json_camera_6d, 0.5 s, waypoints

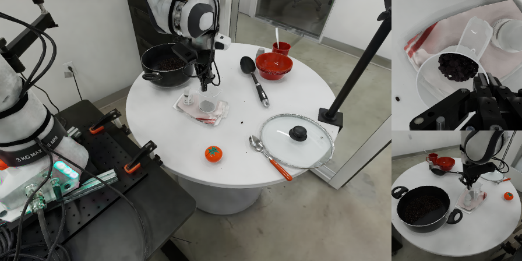R 32 -167 829, 1 75 66, -45 -59 67, 4. Camera 604, -4 -65 -76
{"arm": {"position": [0.032, -0.167, 0.829], "rotation": [-0.893, 0.305, -0.331, -0.450, -0.591, 0.670], "gripper": 0.004}}

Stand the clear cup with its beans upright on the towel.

{"arm": {"position": [0.034, -0.165, 0.831], "rotation": [-0.894, 0.319, -0.315, -0.447, -0.578, 0.682], "gripper": 0.032}}
